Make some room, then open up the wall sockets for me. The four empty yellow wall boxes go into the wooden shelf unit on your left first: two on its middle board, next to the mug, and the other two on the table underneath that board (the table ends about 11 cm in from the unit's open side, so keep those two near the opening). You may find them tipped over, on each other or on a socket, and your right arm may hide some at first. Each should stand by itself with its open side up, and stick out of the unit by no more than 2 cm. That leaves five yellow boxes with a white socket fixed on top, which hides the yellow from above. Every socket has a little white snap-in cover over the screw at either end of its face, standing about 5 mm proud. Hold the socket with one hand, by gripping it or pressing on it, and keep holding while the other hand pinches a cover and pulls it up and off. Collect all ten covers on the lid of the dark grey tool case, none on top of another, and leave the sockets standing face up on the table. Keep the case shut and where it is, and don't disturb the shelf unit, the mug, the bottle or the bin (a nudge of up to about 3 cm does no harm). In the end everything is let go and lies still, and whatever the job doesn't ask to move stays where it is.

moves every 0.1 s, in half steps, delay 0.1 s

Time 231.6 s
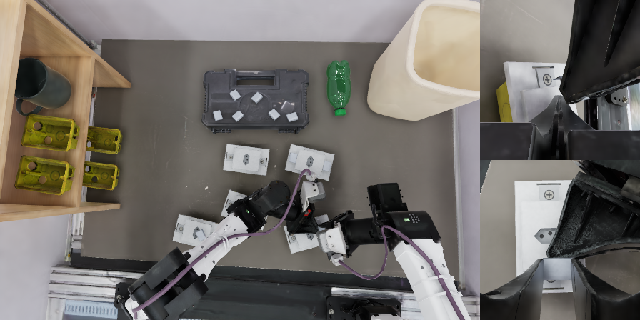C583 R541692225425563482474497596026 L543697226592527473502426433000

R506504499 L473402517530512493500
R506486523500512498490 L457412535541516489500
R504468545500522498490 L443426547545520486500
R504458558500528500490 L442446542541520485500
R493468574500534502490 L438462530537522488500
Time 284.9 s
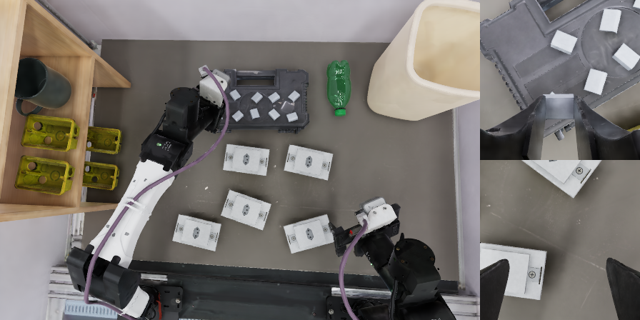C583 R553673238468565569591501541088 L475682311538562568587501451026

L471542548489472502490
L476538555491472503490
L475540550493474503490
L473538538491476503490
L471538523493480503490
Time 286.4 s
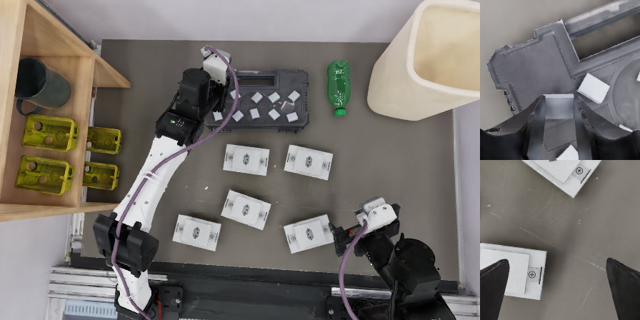C583 R553673238468565569591501541088 L475690324529563572593500463026

L475538502493488503509
L475538502493488503500
L478536500493490503500
L482526499495492503500
L490510500
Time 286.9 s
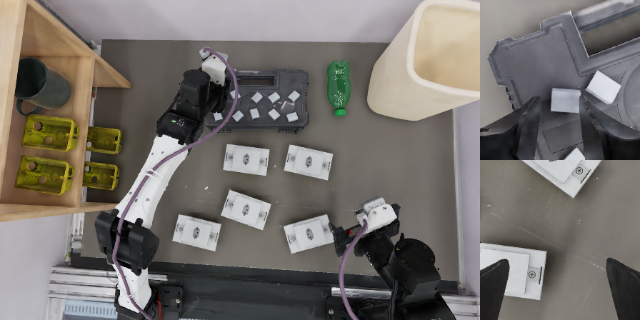C583 R553673238468565569591501541088 L473694324525565571594500467036

hold
hold
hold
hold
hold
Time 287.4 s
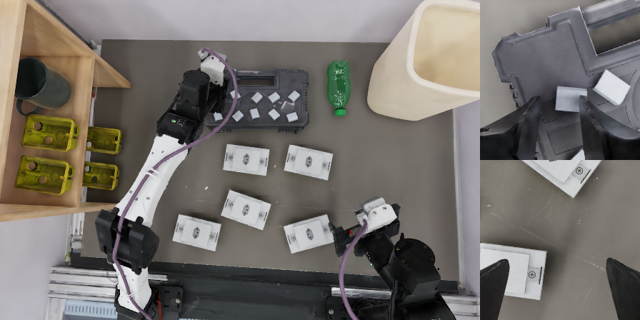C583 R553673238468565569591501541088 L472695324524565572595500468036

L500472498
L501448496
L490420466
L481394438
L474388416502500498540
L471382410507500497540
L475394422511502496540
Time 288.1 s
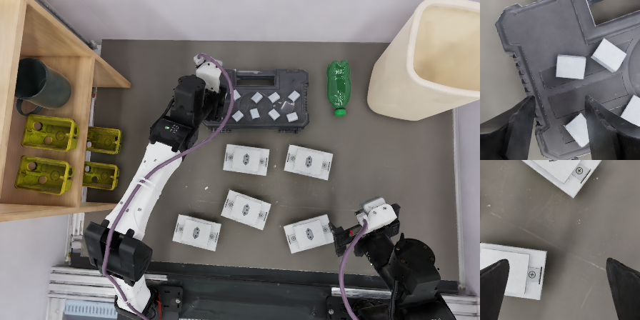C583 R553673238468565569591501541088 L469690315523569569595500469060

L484426440509502497515
L488450453507502497511
L492458464507502497500
L492458466507502497500
L495444473509502495500
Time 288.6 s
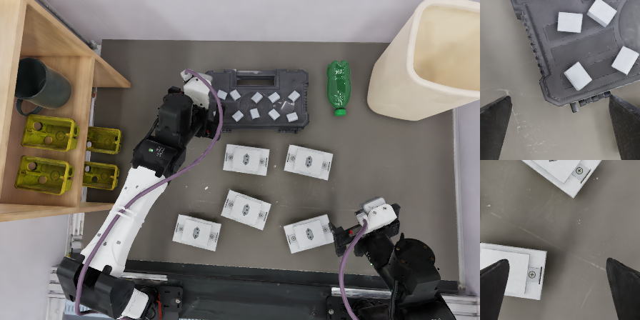C583 R553673238468565569591501541088 L465684303522570568595501469088

L498438479511502496500
L499440482511502496500
L497448481511502496500
L498454479509502497500
L498456479509502497500
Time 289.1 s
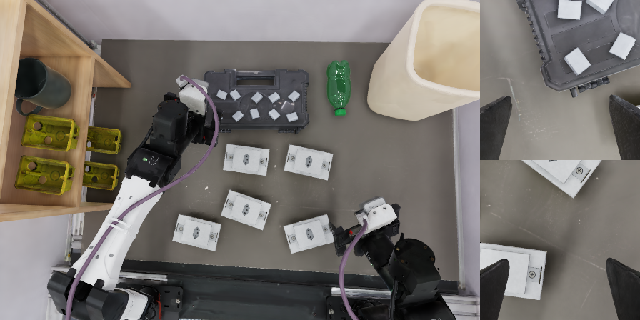C583 R553673238468565569591501541088 L463681300522569569595501469088

L500452486509502495500
L502454490509502495500
L503456494509502495500
L505460497509502497500
L503460496509502497500
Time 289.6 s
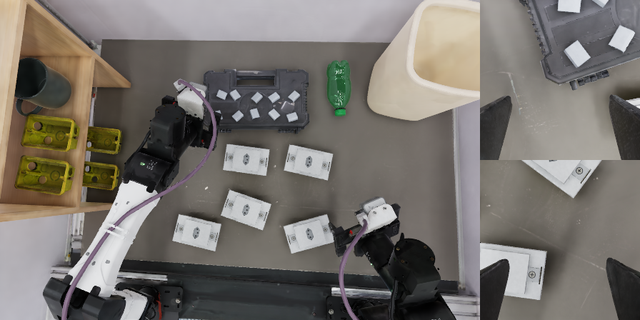C583 R553673238468565569591501541088 L463680298522569569595501469088

L505462497509502497500
L504472499507502497500
L504488499
L504504501
L504510501
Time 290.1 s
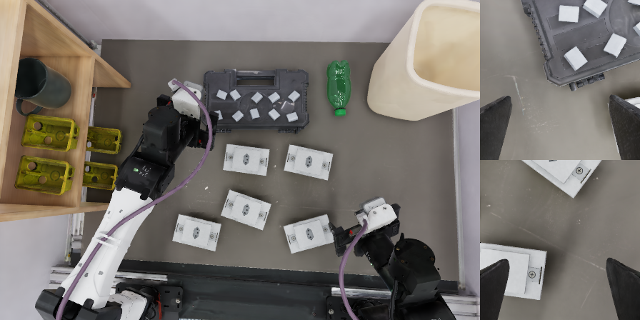C583 R553673238468565569591501541088 L463674298523565572595501469088

L504510501
L502510500
L502510500
L502510500
L502508500
L502508500
L500508500
L500508500
L500508500
L502506500
L502506500
L502506500
L500506500
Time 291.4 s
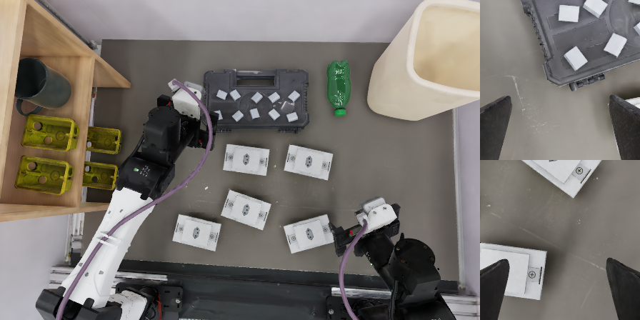C583 R553673238468565569591501541088 L463674298523565572595501469088

hold
hold
hold
hold
hold
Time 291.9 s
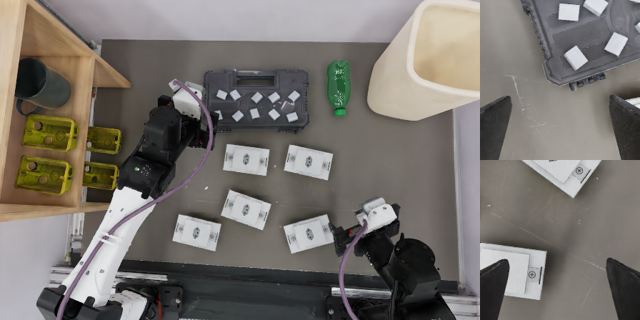C583 R553673238468565569591501541088 L463675298523565572595501469088

hold
hold
hold
hold
hold
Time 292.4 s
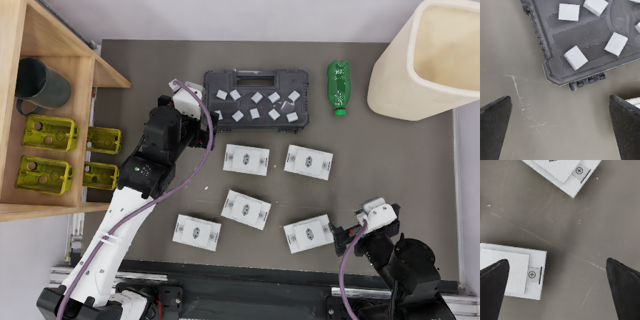C583 R553673238468565569591501541088 L463675298523565572595501469088

hold
hold
hold
hold
hold
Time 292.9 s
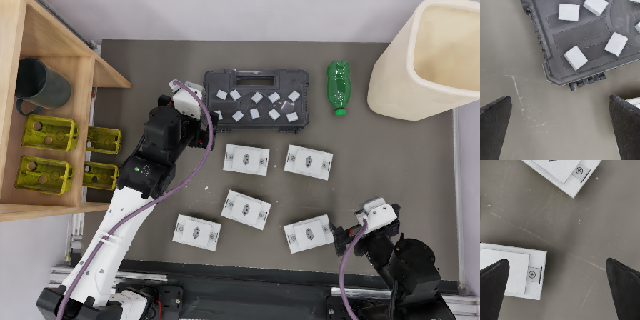C583 R553673238468565569591501541088 L463675298523565572595501469088

done
